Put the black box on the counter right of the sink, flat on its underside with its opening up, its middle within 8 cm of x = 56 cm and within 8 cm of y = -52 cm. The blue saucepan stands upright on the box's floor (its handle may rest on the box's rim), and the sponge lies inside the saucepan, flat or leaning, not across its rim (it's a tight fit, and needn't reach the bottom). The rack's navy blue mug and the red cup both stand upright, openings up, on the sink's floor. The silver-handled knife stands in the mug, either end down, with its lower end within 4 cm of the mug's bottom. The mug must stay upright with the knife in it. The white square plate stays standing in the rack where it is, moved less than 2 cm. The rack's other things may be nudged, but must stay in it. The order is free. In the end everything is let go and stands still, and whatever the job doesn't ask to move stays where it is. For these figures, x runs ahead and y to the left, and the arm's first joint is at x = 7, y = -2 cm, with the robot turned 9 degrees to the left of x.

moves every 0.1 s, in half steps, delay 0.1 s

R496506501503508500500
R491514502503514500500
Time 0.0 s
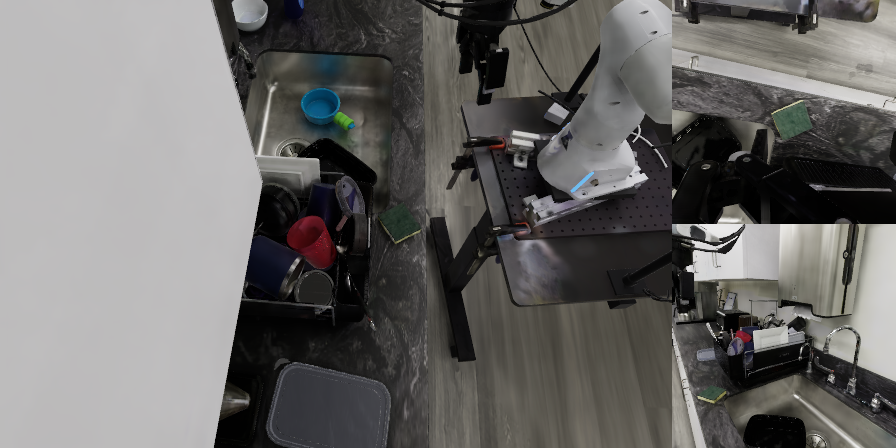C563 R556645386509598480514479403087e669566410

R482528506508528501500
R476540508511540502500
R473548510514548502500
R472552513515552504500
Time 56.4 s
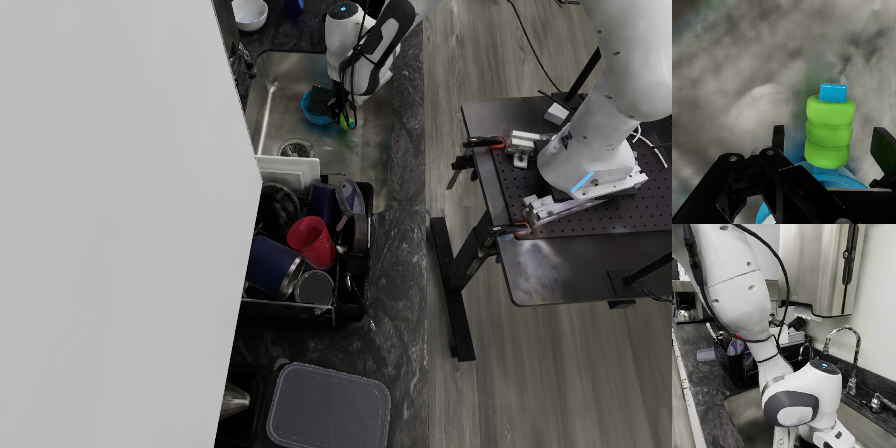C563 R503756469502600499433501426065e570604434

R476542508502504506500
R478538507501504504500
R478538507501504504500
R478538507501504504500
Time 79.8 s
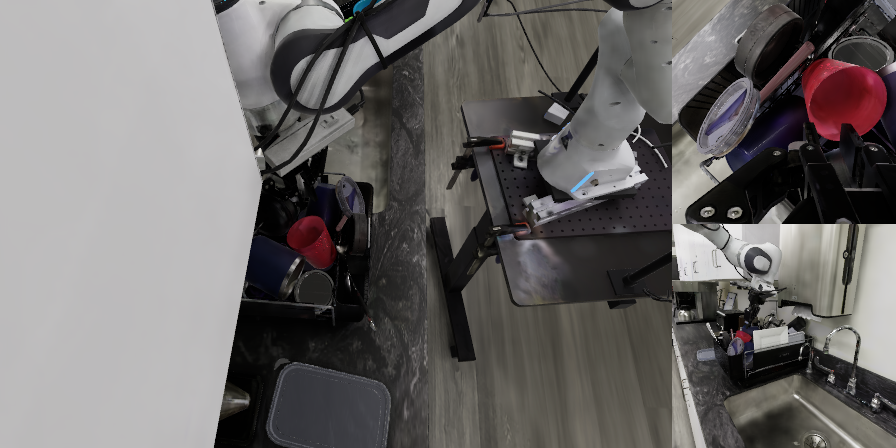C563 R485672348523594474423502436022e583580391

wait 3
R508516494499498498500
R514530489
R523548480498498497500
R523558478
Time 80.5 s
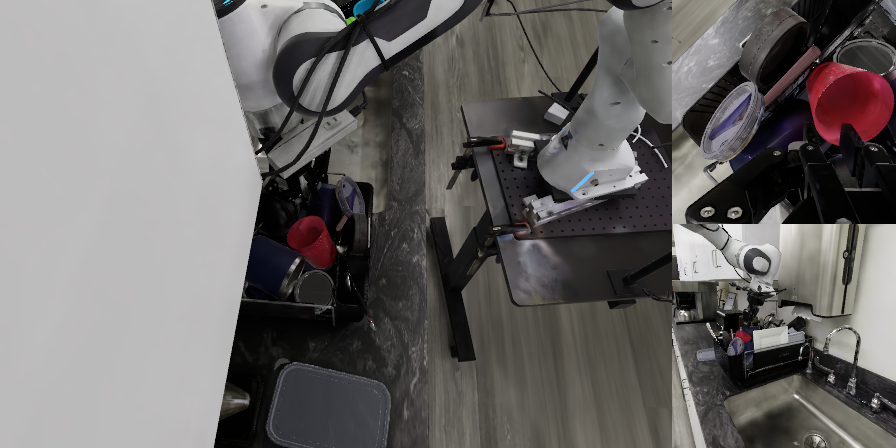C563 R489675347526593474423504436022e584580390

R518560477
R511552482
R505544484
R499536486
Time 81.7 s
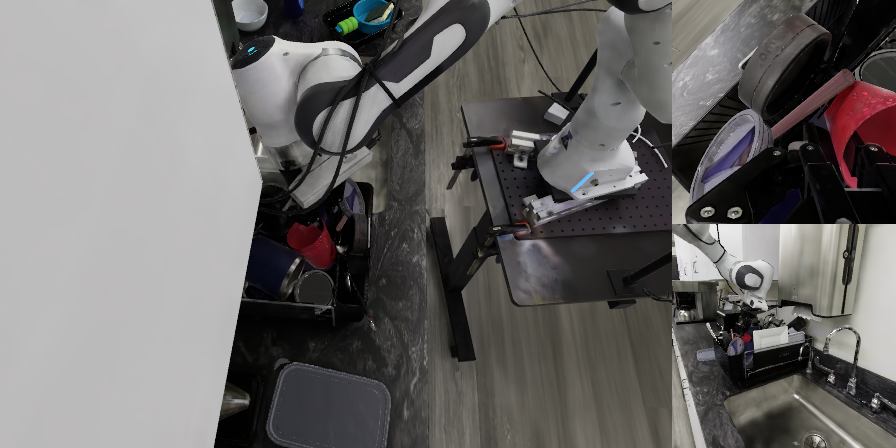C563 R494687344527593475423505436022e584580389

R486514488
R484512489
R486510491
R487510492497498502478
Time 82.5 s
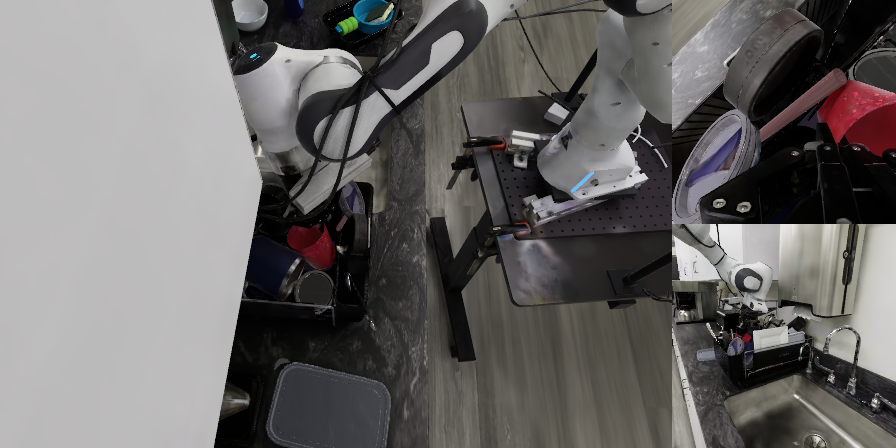C563 R493689342525593474424502435003e583581389

hold
R500496500
R501494502
R501494502
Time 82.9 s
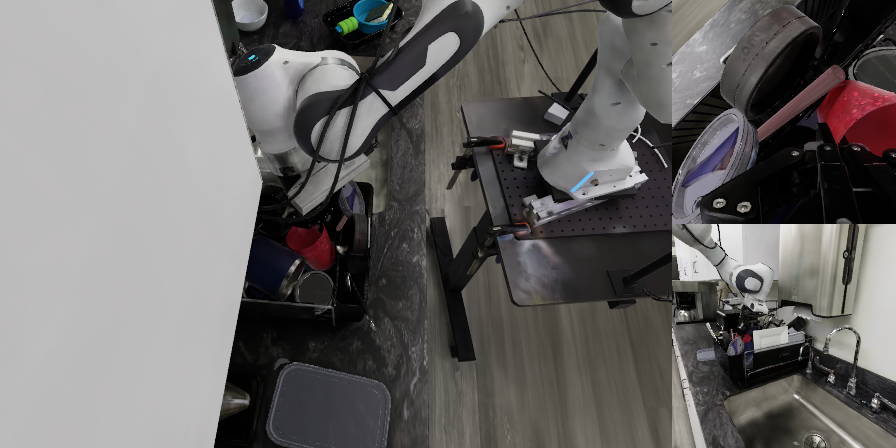C563 R492690342526593473424502435003e583581389

R501494502
hold
hold
hold
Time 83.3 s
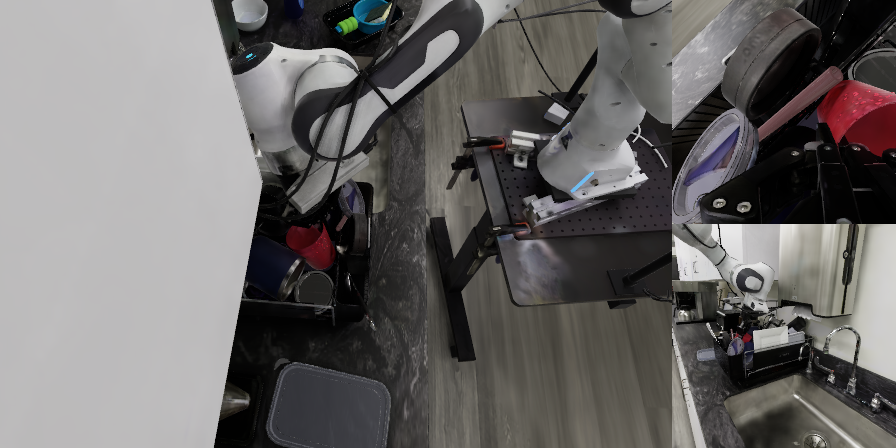C563 R492689342526593473424503435003e582581389

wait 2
R495488504
R489476508
R478448514
R468426521501498502497
R469396526501492504497
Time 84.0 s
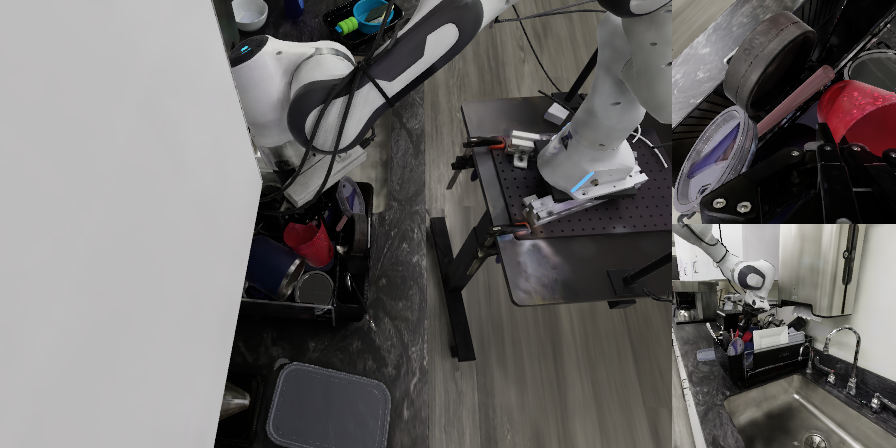C563 R490682343526592472424502435003e583581390

R470374530502484506497
R477356532503476510497
R482344536502472513497
R487356562501464514497
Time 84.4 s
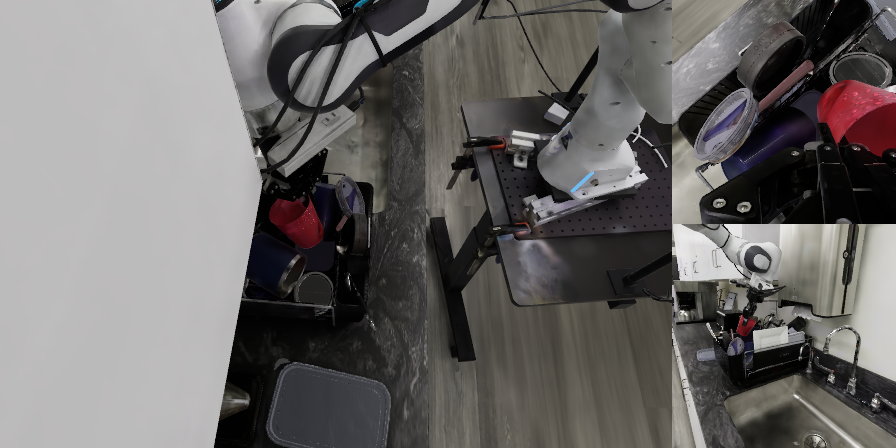C563 R486664346526593474430499428003e583580391

R491370589502458516497
R496416608501458514497
R501454612501462514497
R505482611501464512497
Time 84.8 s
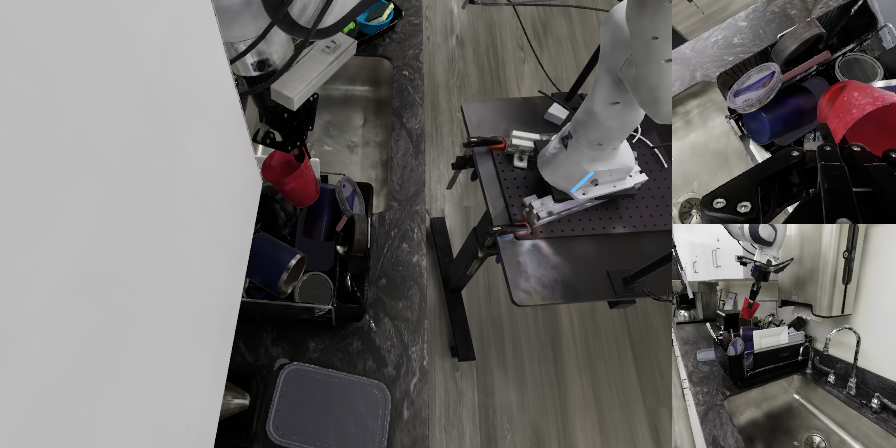C563 R484647359523595477446493416003e586577395

R509496583502474509497
R515502581502474509497
R518504584503474510497
R522502596504470512497
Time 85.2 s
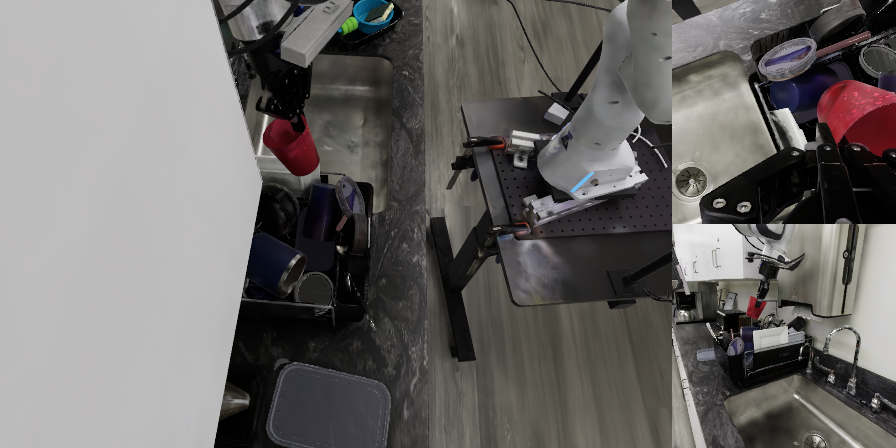C563 R484647371523595479458490410003e587576398

R521500582503476510497
R521502584501476512497
R519506588502474513497
R517512597502470516497
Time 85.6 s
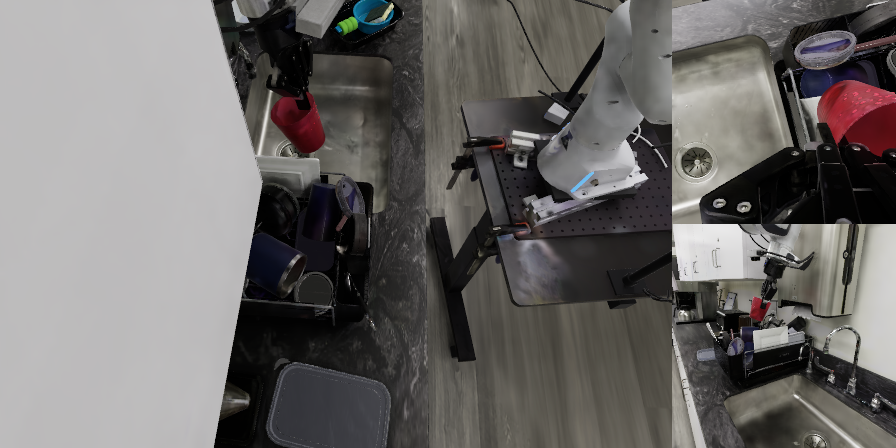C563 R485647385522596481471488405003e589574401

R514512579502476513497
R516522578501474514497
R514532579502470516497
R515542586500466517497
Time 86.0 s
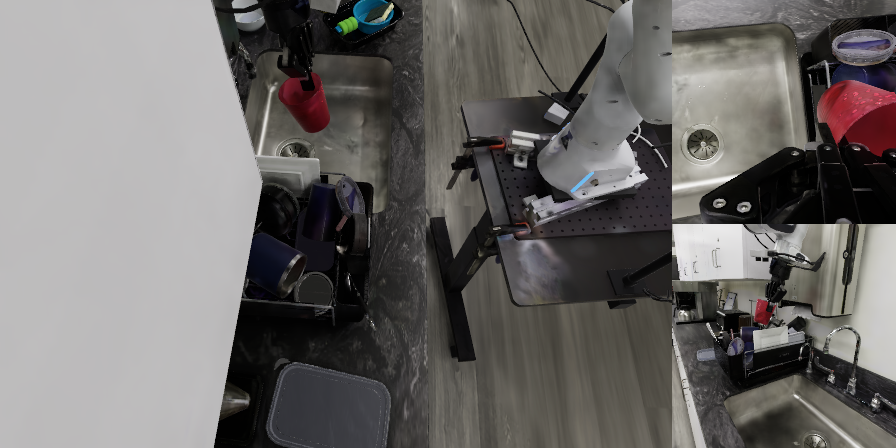C563 R486649395520596482483486403003e591573404

R515534566502474513497
R516546558502474513497
R516560551502472516497
R517574552503468518497
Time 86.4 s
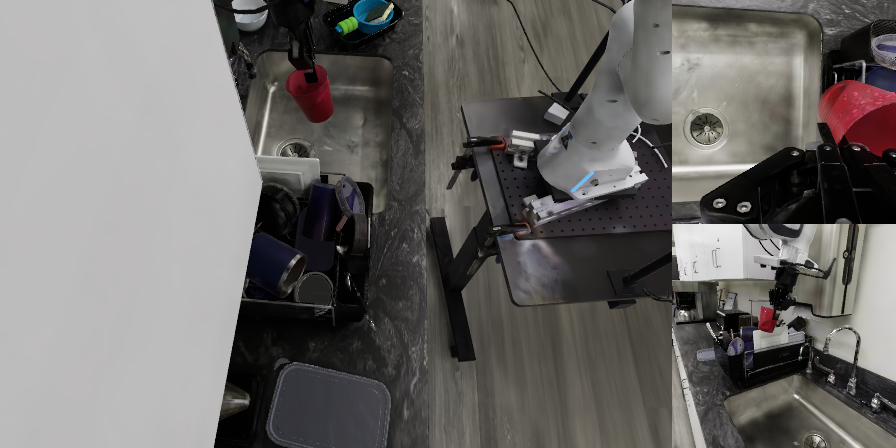C563 R486655404518597483496484401003e593572406

R518562544504476515497
R519568536502478513497
R518572527502478513497
R517582522504476515497
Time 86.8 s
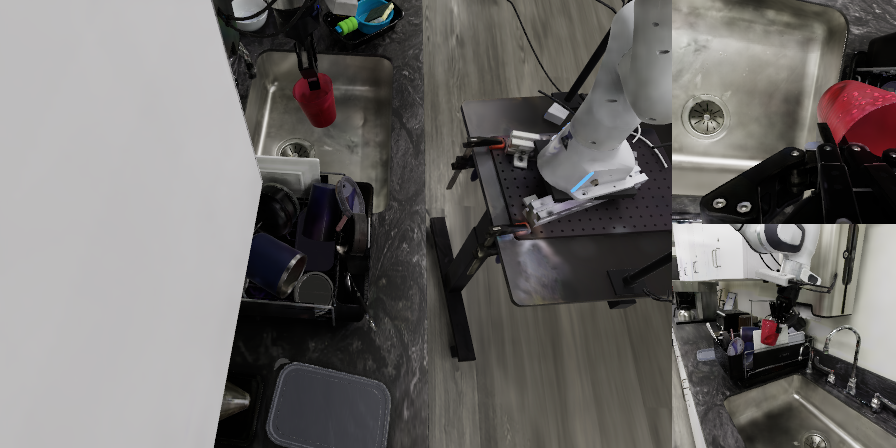C563 R487666409515598484509483402003e593572407

R514568519502480513497
R515574516504480512497
R511580514502480513497
R510590513502478513497
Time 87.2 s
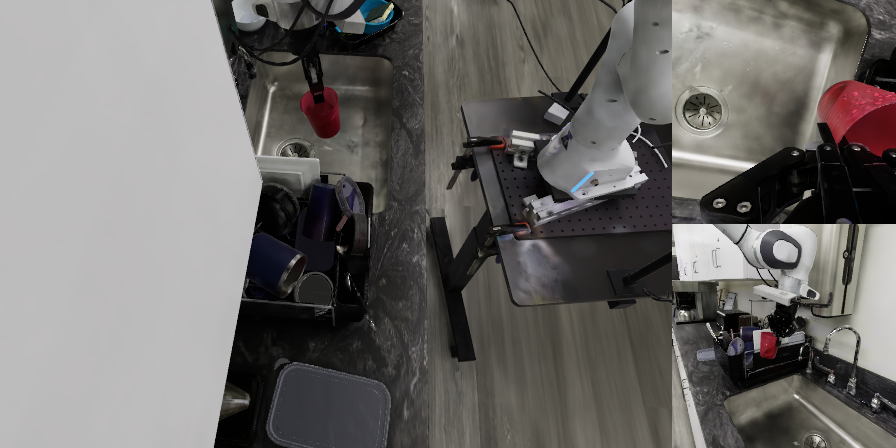C563 R489677411513598485518483403003e593572407

R507578510503482510497
R506582508503482510497
R503584508501480512497
R503592508500478513497
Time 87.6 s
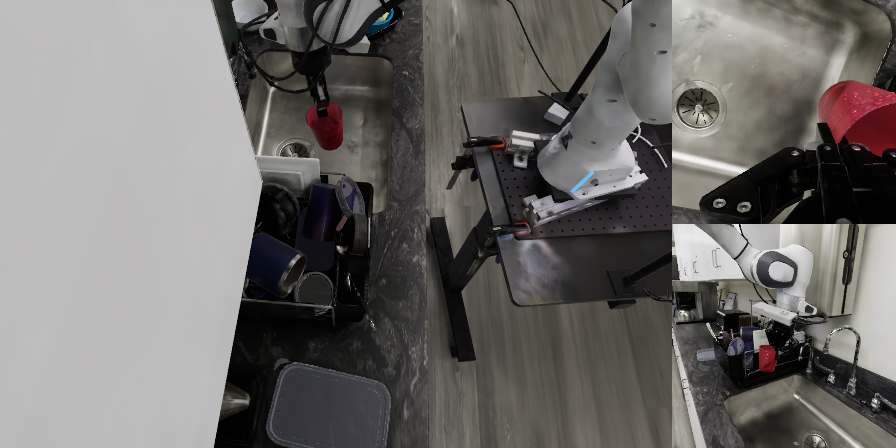C563 R490690412511598486527484405003e590574407

R505576506501482512497
R505578506500482510497
R504580505500482513497
R502588503500480513497
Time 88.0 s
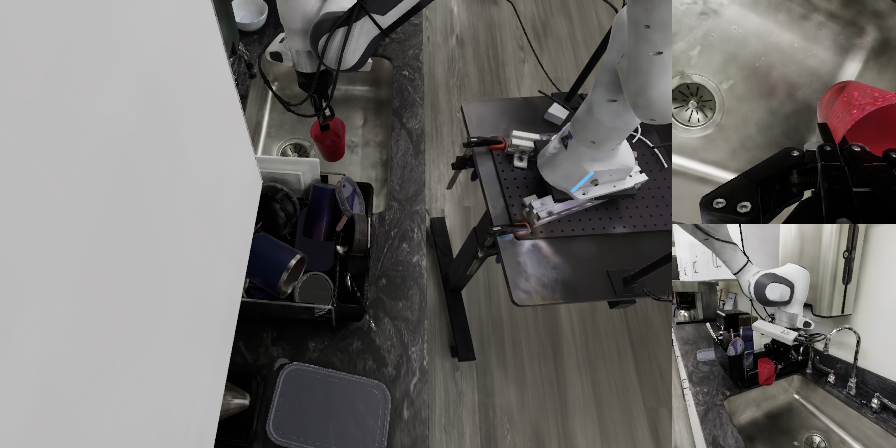C563 R491702412510599487536484408003e587576408

R502574503498484511497
R504578502498484511497
R501582502498484511497
R501590502497482512497
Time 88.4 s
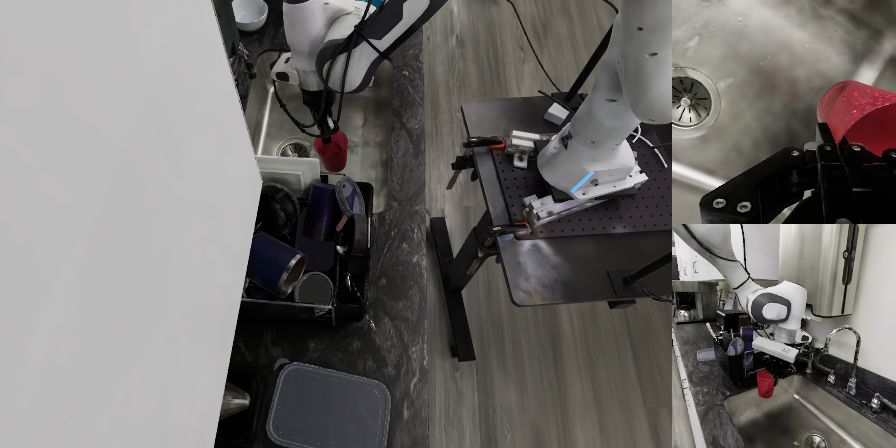C563 R491714413508599488544485411003e582580409

R501574502498486511497
R501578502499490508497
R498580501499492508497
R497584500499492508497
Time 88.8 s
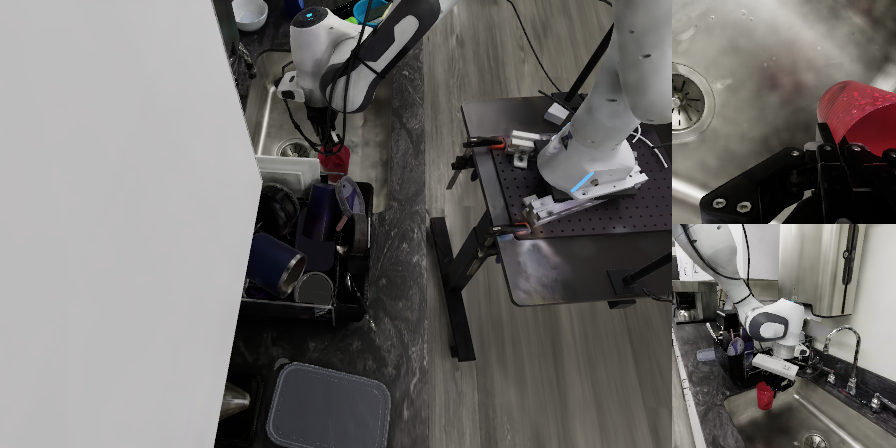C563 R492726413507599487549485414003e577585410

R496572501499494508497
R494566502499496508497
R490556503499498508497
R487548502500498507497
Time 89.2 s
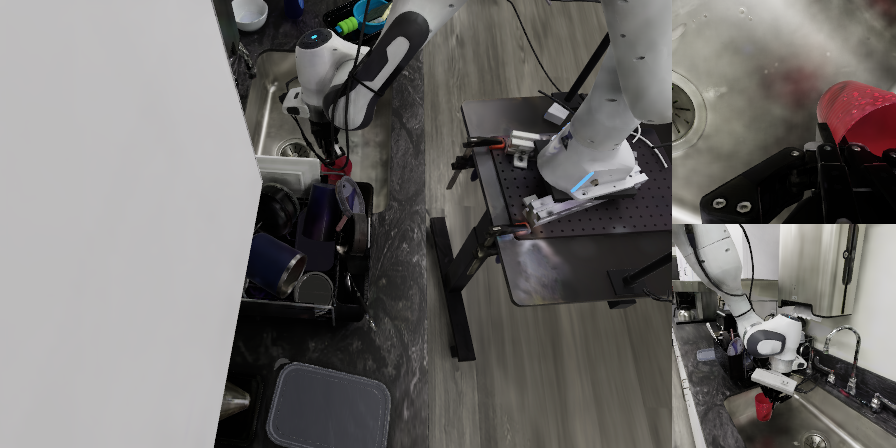C563 R493738413507599487551485415003e573591411

R487540502500498507497
R486534501500498507497
R487528500499498506497
R488522501499498506497
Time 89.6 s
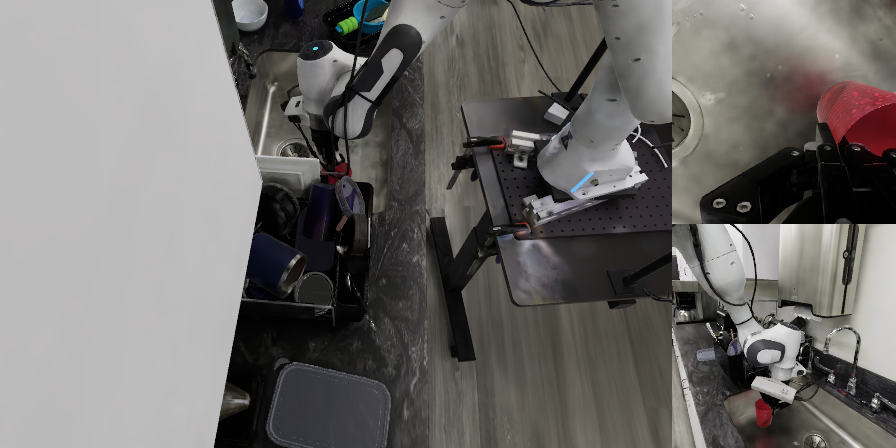C563 R493743413507599487551486415003e570594412

R488520501500498507497
R488520504500498507497
R490520503500498507497
R490516503499498506497
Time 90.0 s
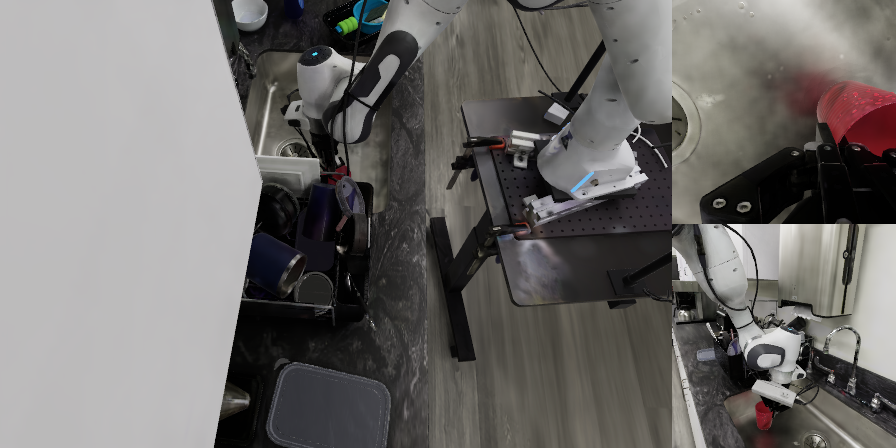C563 R493746413507599487551486415003e569596412

R490510503499498506497
R490504503500498507497
R491500502500500507497
R491498502500500507497
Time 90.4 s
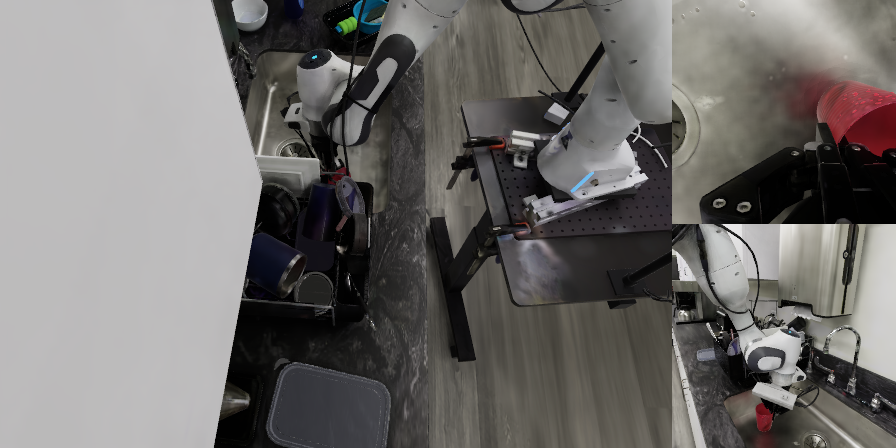C563 R492748413506599487551486415003e568598412

R496498501
hold
R504500499
R507500500
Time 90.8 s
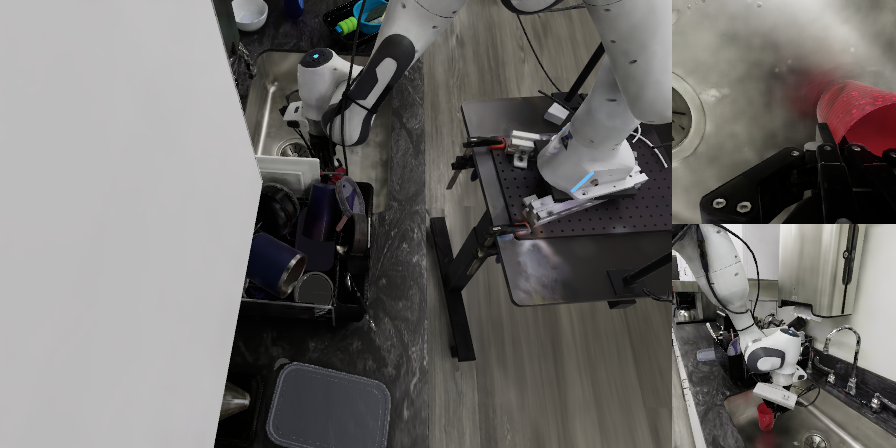C563 R491748413504599487552487415003e568598412

R506500498
R504498499
R502496499
R500496500
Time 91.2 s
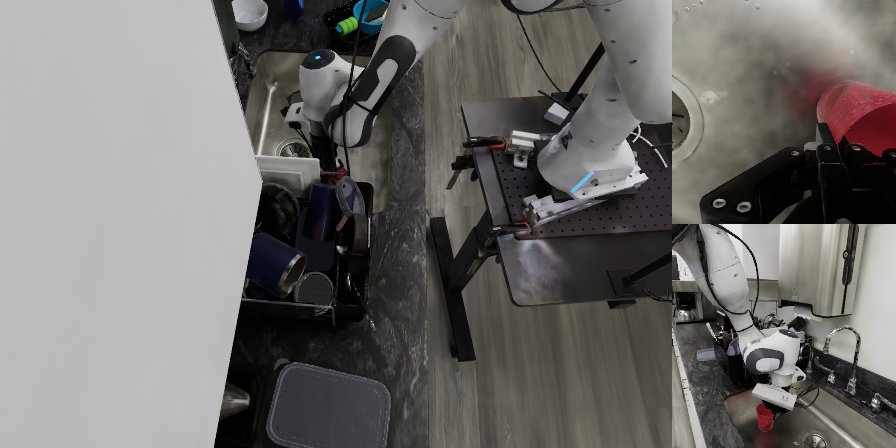C563 R491748413504599487552487415003e568598412

R500496500
R500496500
R500496500
R500496500
R500496500
R500496500
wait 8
R502504499
R502510499498500501497
R500520500497500502497
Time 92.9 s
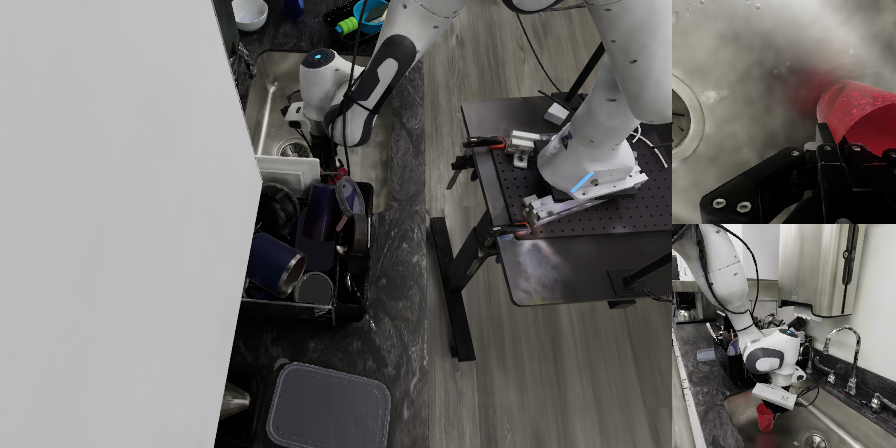C563 R492748413504599487552487415003e568597412

R497526500
R494530499496500505497
R491534502495500506497
R491534502495500506497
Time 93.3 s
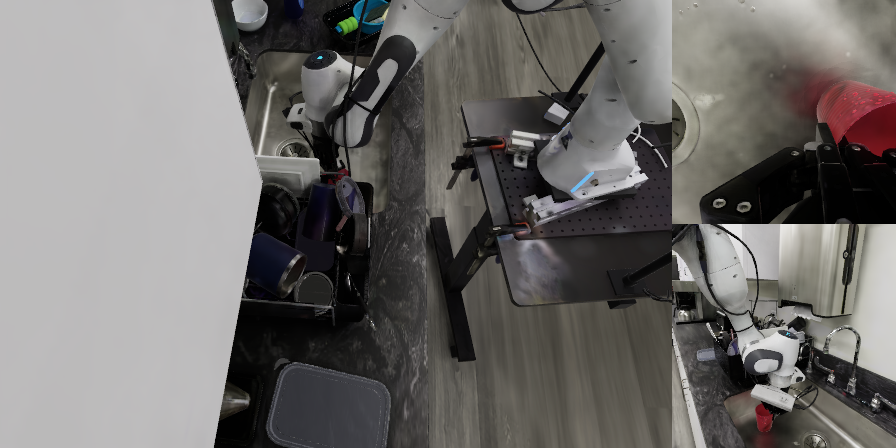C563 R493750412503599485551486415003e568598413

R490534503
R488534504
R487534502
R486530501
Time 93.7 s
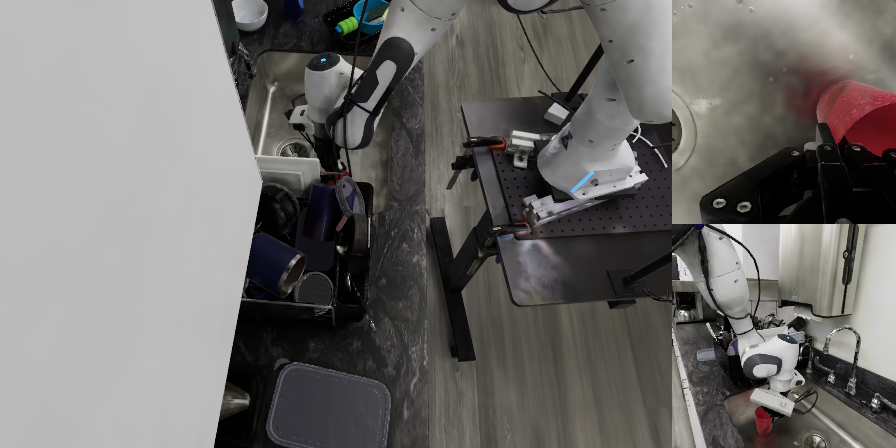C563 R493752413502599485551486415003e567599414

R486524501
R484520502
R482518503
R482518503
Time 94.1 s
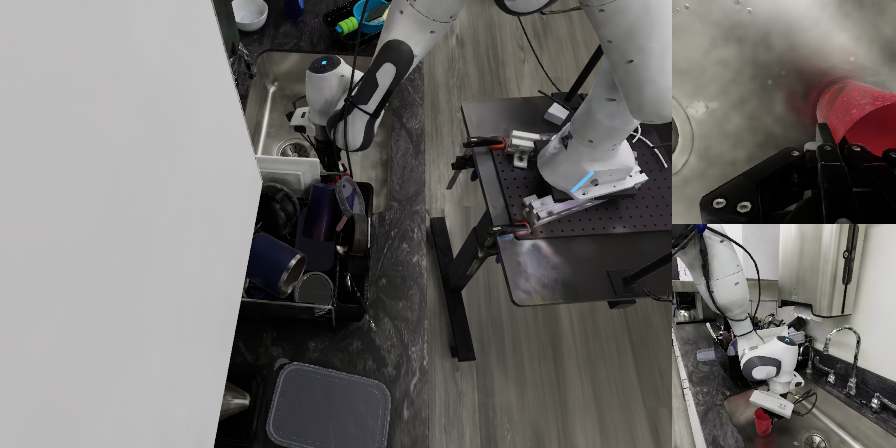C563 R493753413502599485551486415003e567600414

R482518503
R484516502
R488514501
R493508500
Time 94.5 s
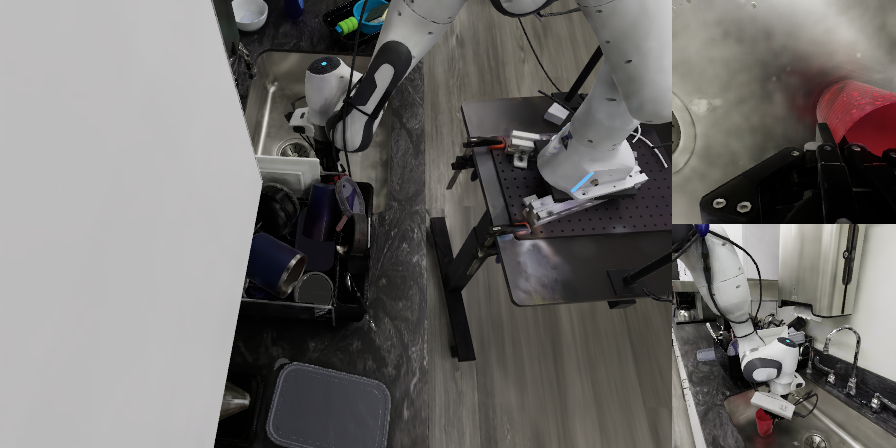C563 R492755413501599484552486416003e566602415

R496502501
R499500498
hold
hold
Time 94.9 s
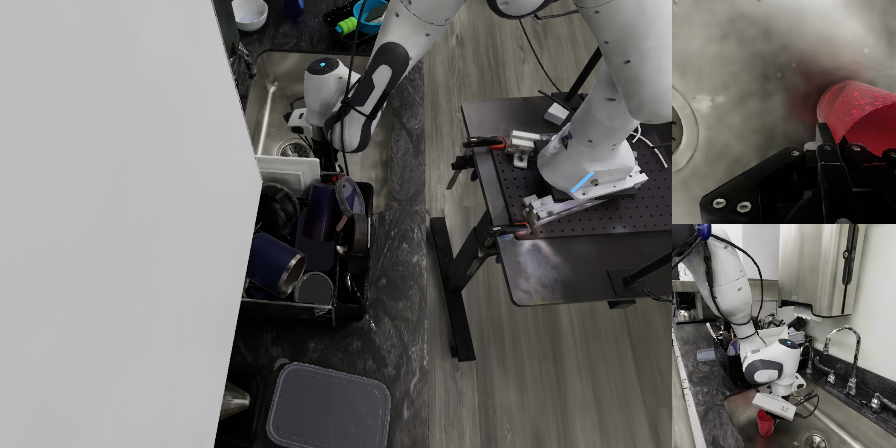C563 R491755413501599484552486416003e566603415

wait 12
R504500499502500499523
R504500499502500499523
R503500500502500499521
R498498501500500500512
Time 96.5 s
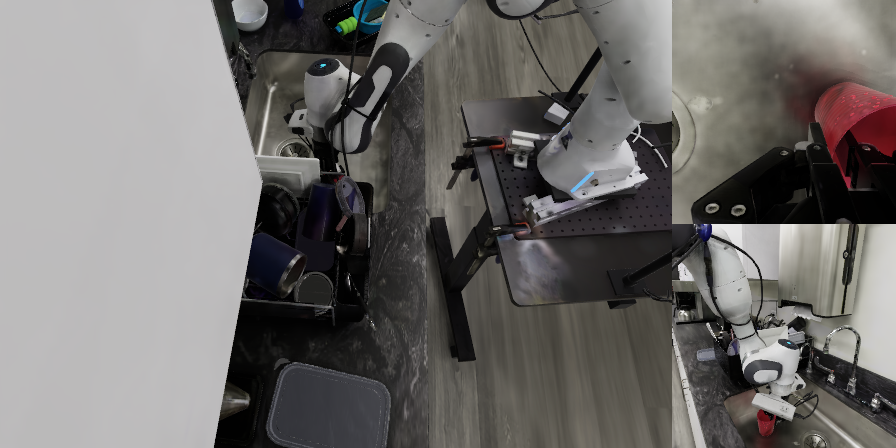C563 R492756412501599484552486416024e566603415

R498494504
R496494505
R496494505
R496494505
R496494505
R498494504
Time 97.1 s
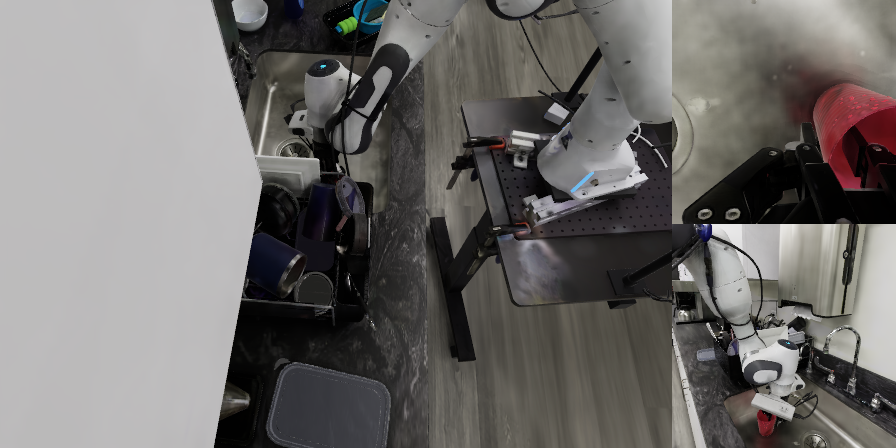C563 R492756413501599484552486416026e565603415

R497496502
R498496501
hold
hold
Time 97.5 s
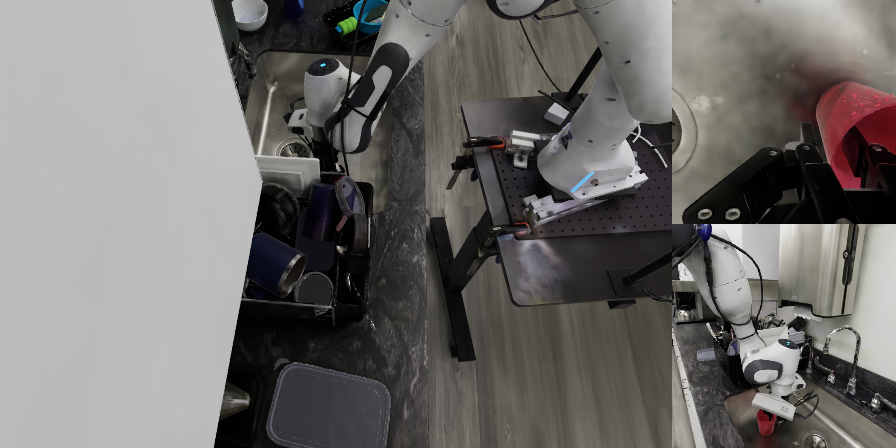C563 R491755413501599484552486416026e566602415

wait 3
R503480500
R503460500
R503422500
R506388501502502499500
R506360498503510500500
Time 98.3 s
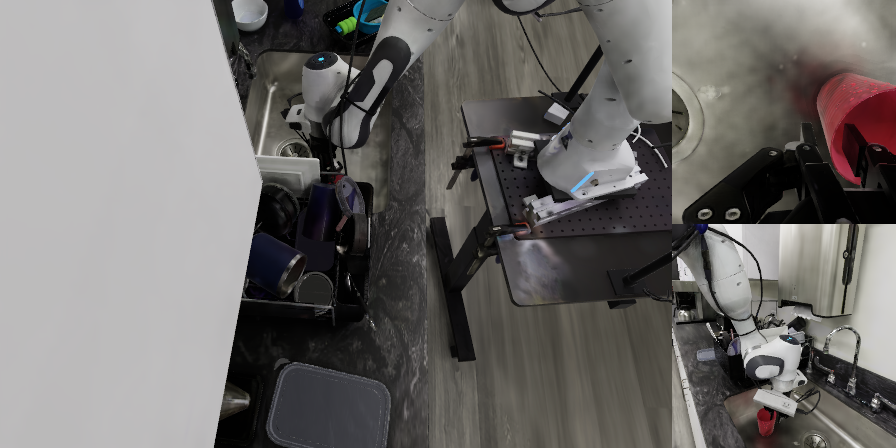C563 R489748413500599484552486416026e569597414

R507344492507518502500
R508336487511528504500
R507336480514534505500
R506336475514536505500
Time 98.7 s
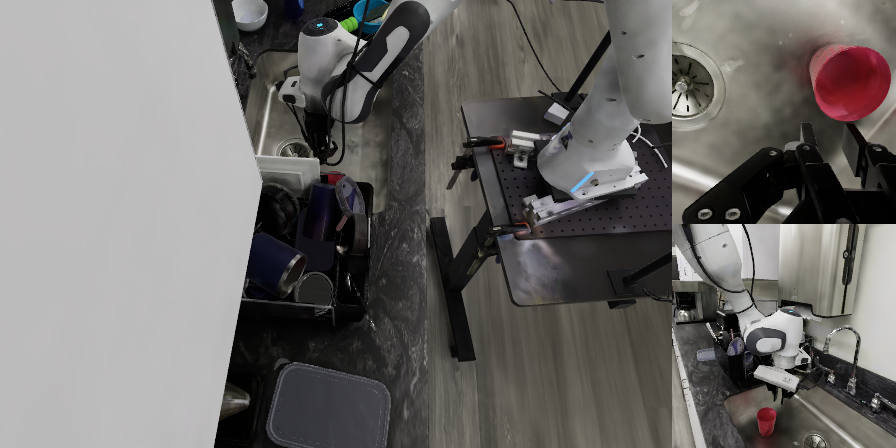C563 R486725413495599487543490410026e578585411

R505336476516538505500
R504338482516538505500
R504340485516538505500
R501342482515540506500
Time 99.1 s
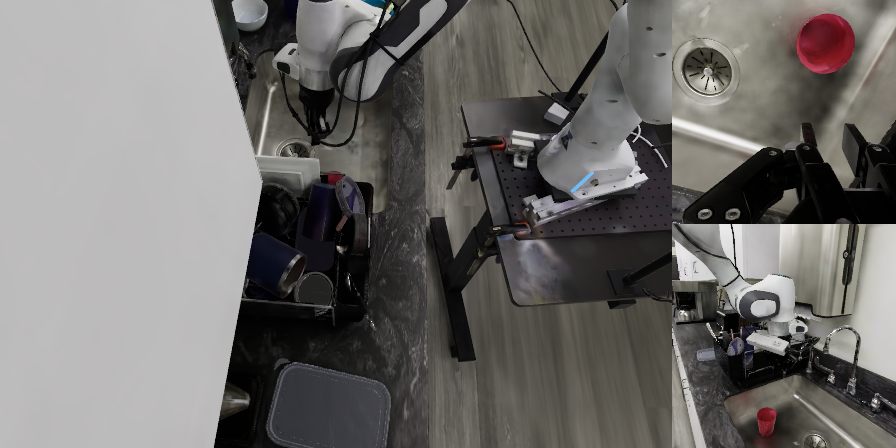C563 R483700410489599494526497403026e591574405

R499344478513540508500
R494350459513542510500
R488356444511542512500
R482374416505542514500
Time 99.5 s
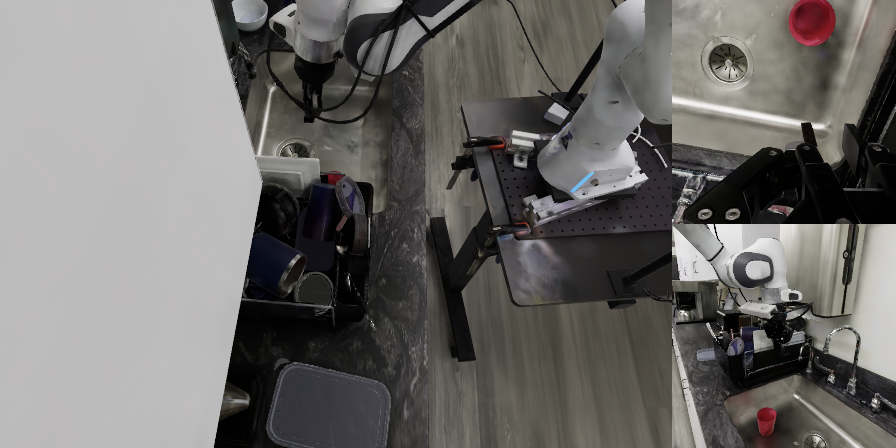C563 R482676405484599502505503400026e602567402

R479392396502542516500
R480426393499536516500
R482454399498530514500
R484472405497524512500
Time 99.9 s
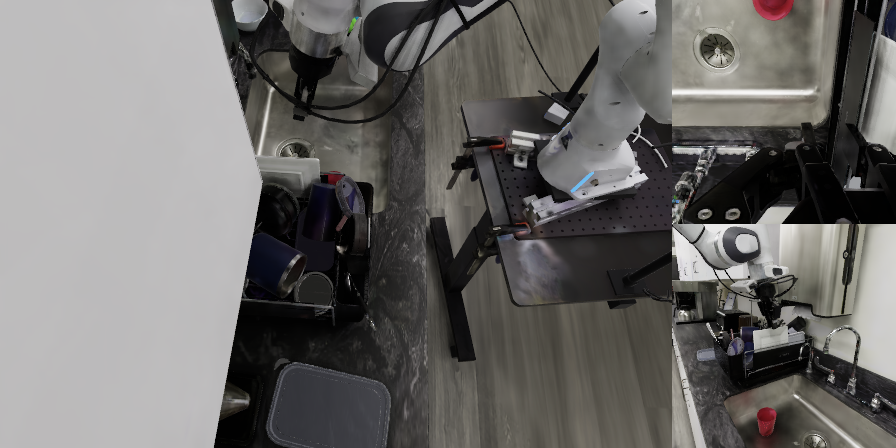C563 R480662389476597503487500401026e609564399

R483484430497518510500
R480492427497516512500
R479494421495516514500
R476498408495516516500
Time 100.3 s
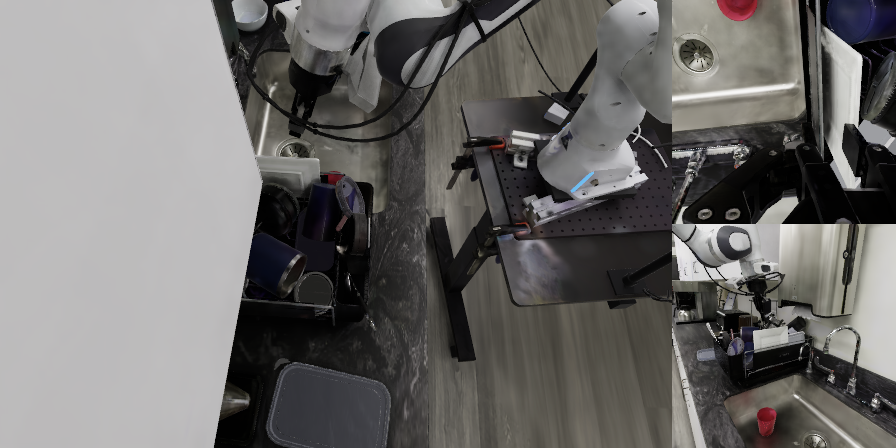C563 R479659378473596502478496403026e610564397

R480502420497512512500
R479506416495512514500
R477510412494512515500
R474512405493514518500
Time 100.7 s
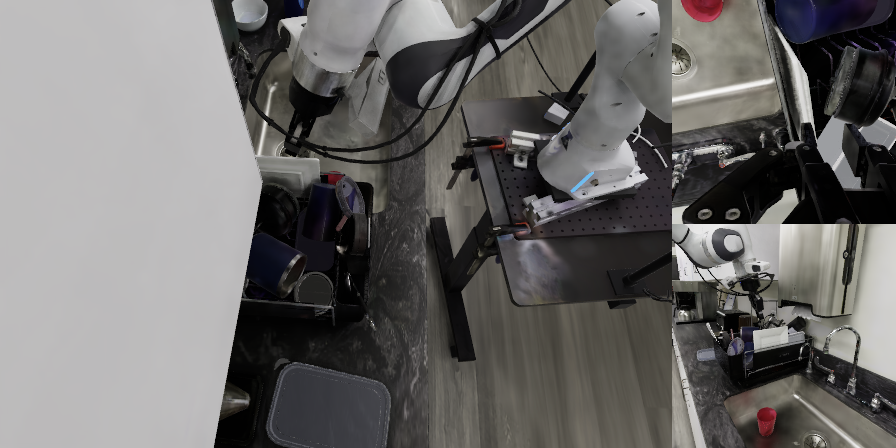C563 R478658366468595500472491404026e610564395

R476514418495510514500
R478514414495510514500
R477512410494512515500
R475510399492514516500
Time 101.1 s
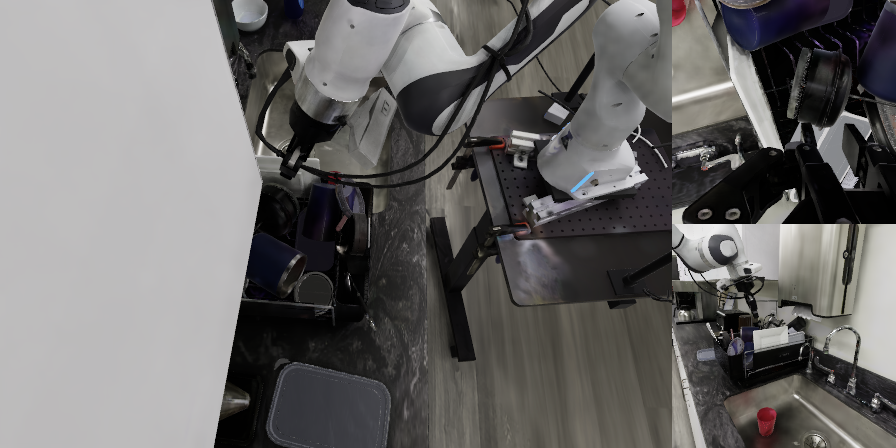C563 R477659354462593499467486407026e608565393

R477510412492510513500
R475512409494510515500
R472512406492512516500
R472514396490514517500
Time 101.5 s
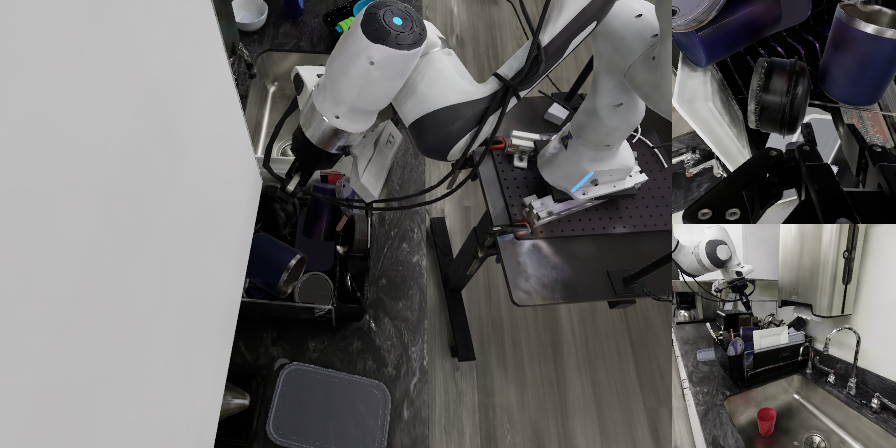C563 R476659341456590497462479410026e607566389

R476514411492510513500
R480524410492512516500
R480530410493514520500
R483534413491512522500
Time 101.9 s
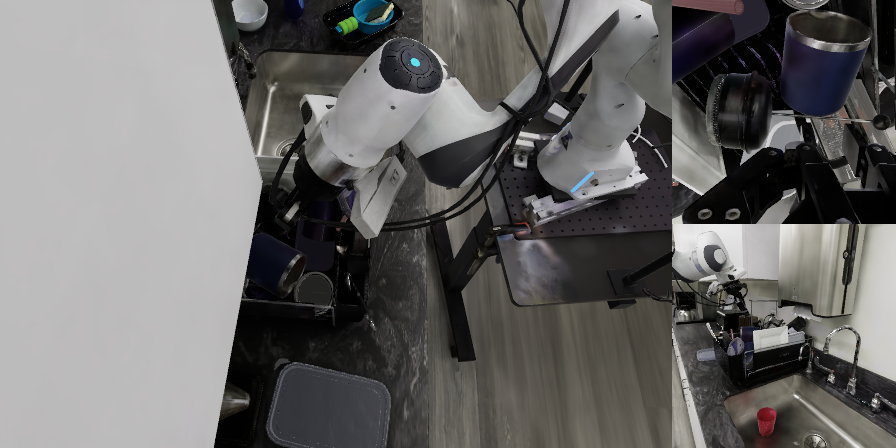C563 R476661331451587497458473413026e605567386

R490542413491512522500
R495544419491512522500
R494536439493508518500
R497536442493508518500
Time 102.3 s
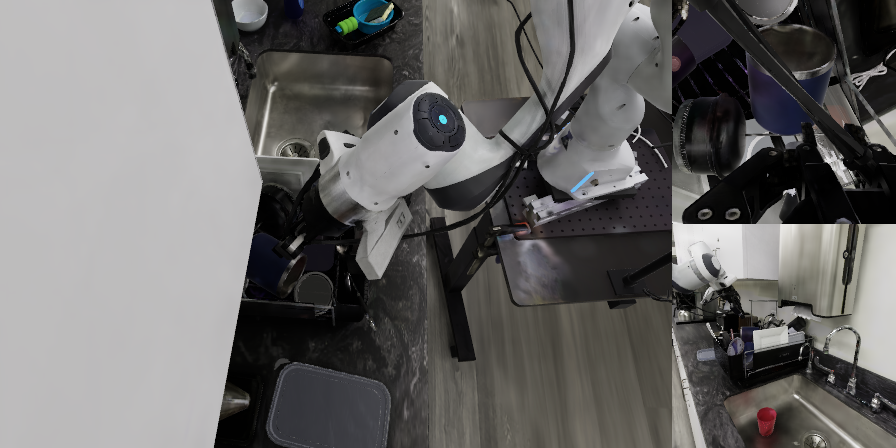C563 R476666320442582498455466418026e603569381

R497532450494506515500
R498532451494506515500
R499526458496502511500
R499526458496502511500
